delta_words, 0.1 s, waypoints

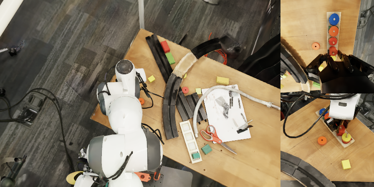R -67 1360 401, 0 100 0, -84 0 54, 35. Camera 1408, 0 96 27, 100 0 0

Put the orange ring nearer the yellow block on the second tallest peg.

R tipaway 0 open 23
